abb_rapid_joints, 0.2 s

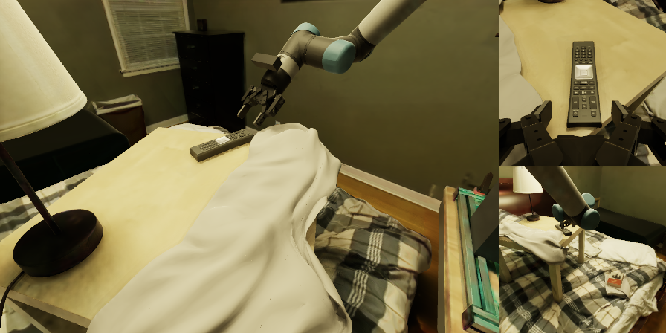R joints -194 -53 102 -144 -42 -83, 685 153 67, 24 71 -67, 94 -33 0, 70. Camera 316 667 335, 48 -66 -57, -82 -57 -3
MoveAbsJ [-194.3,-53.4,102.3,-144.2,-42.1,-82.7], vmax, fine, tool0;
g_MoveTo 69.9;

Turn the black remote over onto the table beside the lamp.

MoveAbsJ [-193.5,-51.3,101.5,-146.5,-42.3,-81.4], vmax, fine, tool0;
g_MoveTo 70.0;
